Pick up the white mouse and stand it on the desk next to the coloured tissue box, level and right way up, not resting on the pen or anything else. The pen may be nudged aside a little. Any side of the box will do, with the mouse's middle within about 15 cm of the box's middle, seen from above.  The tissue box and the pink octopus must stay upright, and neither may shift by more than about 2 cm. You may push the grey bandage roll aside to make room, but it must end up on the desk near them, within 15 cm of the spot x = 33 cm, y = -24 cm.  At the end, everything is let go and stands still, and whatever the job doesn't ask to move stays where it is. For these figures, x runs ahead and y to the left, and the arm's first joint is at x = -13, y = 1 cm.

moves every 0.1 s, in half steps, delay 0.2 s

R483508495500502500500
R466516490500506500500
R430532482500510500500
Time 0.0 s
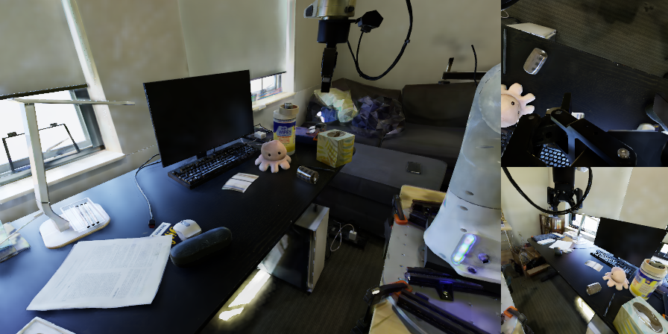C527 R549535425496600501469500405088e638449342

R401546475500516500500
R370562467499518499500
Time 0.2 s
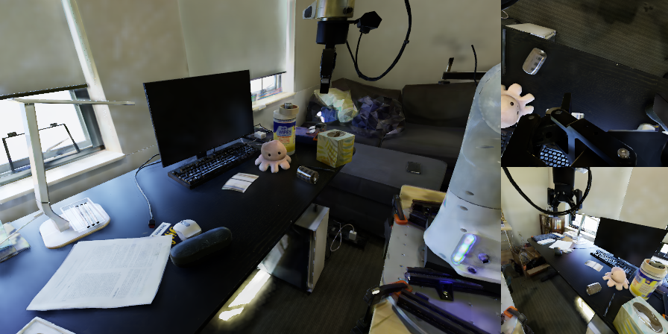C527 R547536424496600501468500405088e637449343

R351572464499520499500
R340576464499520499500
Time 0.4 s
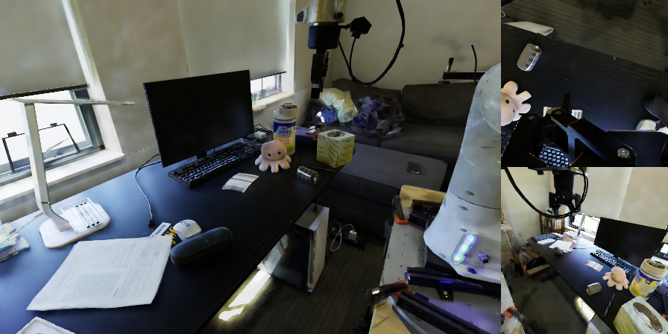C527 R539540421496600501465500406088e632447346

R333576466497520497500
R330576469497520497500
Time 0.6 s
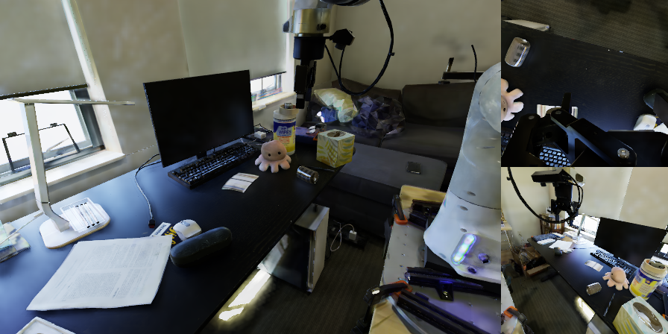C527 R525547416496600502460500408088e623445350

R326576471497522497500
R326576471497522497500
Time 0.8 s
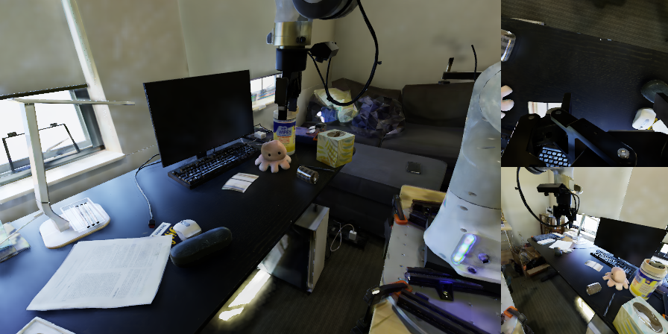C527 R517552414497600502457500410088e616444354

R325576469497522497500
R322576469497522497500
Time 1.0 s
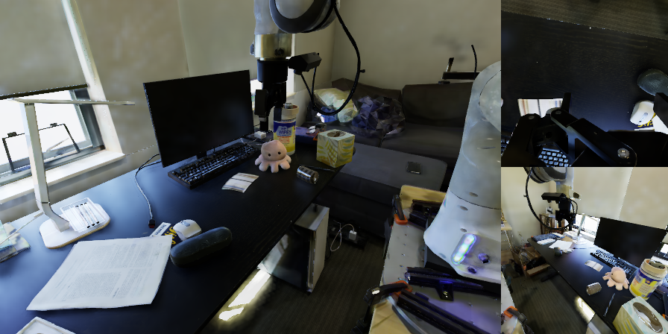C527 R503559410498600502452500412088e603445359

R320578468497522500500
R322582469497522500500
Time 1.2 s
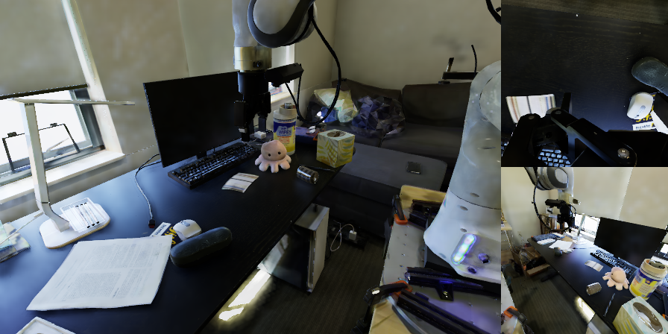C527 R491564407498600501447500415088e592447363

R325586469499520499500
R330594472499520499500
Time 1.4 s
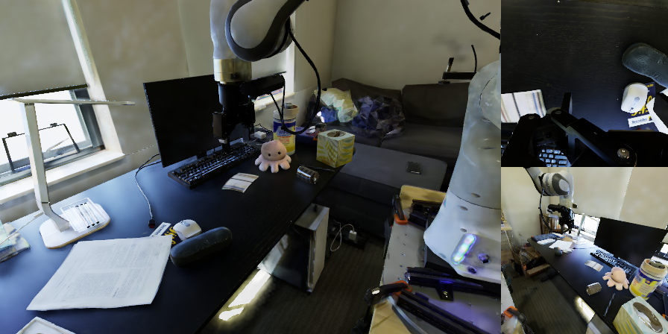C527 R482568404498600501444500417088e584450365

R333602475500520497500
R353608482501520499500
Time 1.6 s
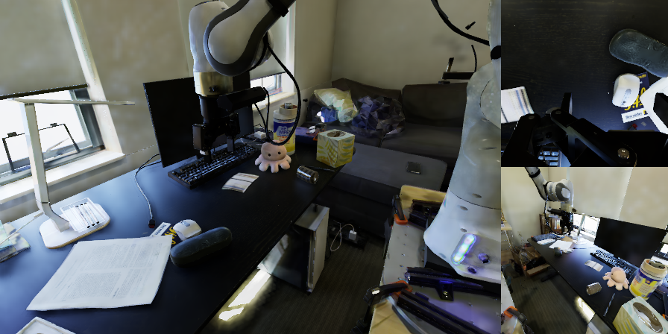C527 R471575401499600500441499420088e574455368

R371612487501520499500
R402602494501520499500
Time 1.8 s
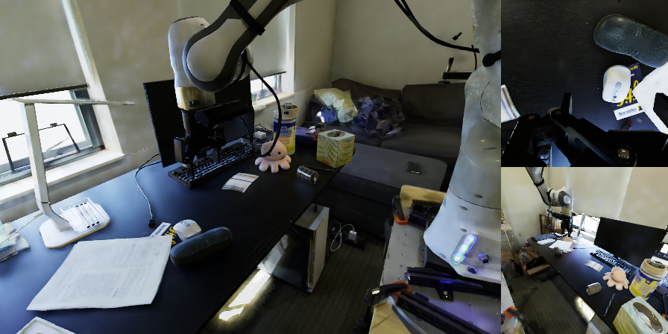C527 R461582398499600499437499422088e564461370

R425592502501520499500
R449570508503518500500
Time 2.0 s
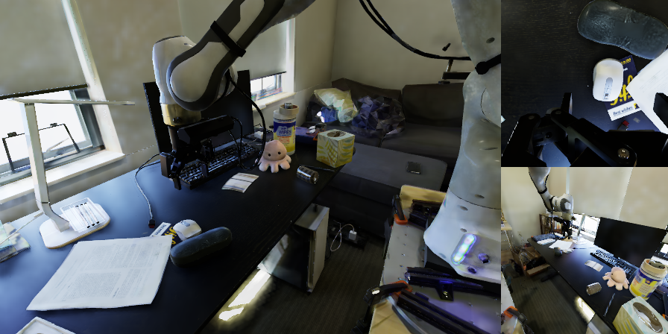C527 R454591396500600499433499425088e557468371

R464552510503516500500
R474534511504510501500
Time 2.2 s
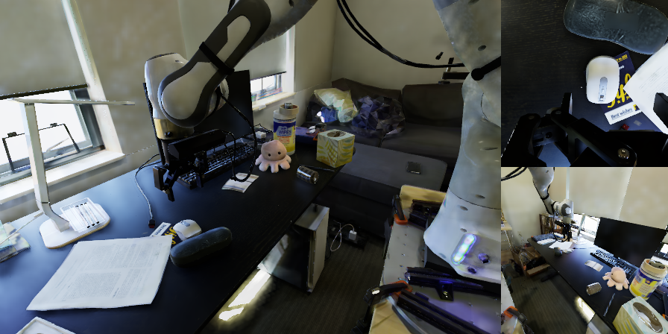C527 R451597396501600498430499428088e552473372

R479520511504506501500
R483510509
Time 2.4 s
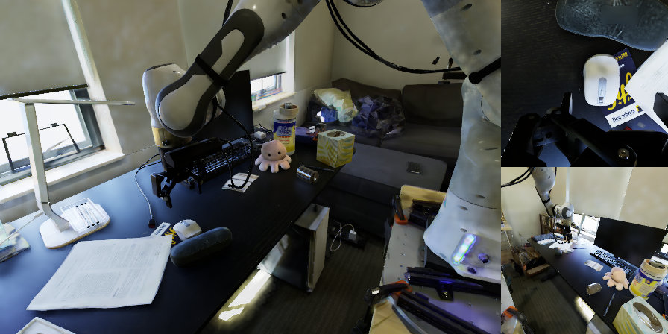C527 R449601396501600498428499430088e550476372

R486502509
R489500509
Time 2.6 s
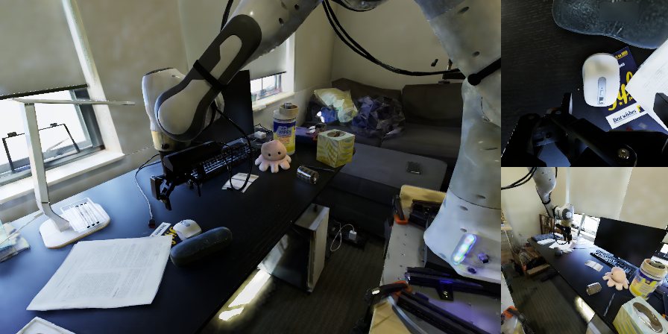C527 R449602396501600498428499431088e549477372

R489500509
R492502506
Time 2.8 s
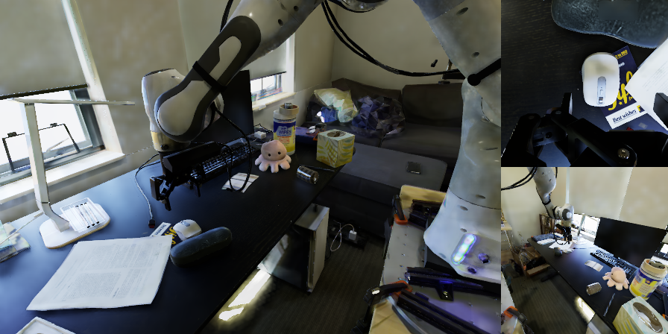C527 R448602396501600499428499431088e549477372

R494502503
R497502503
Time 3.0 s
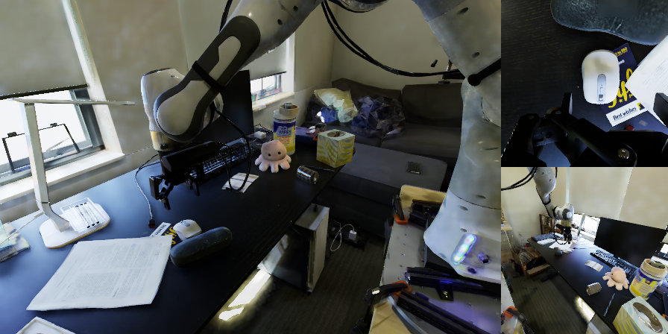C527 R448602397500600500427500431088e549477372

hold
hold
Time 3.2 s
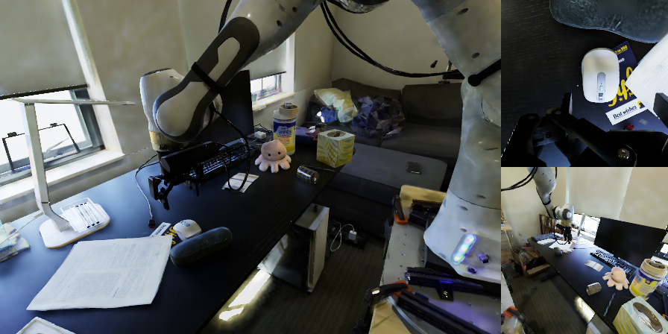C527 R447602397500600500427500431088e549478372

hold
hold
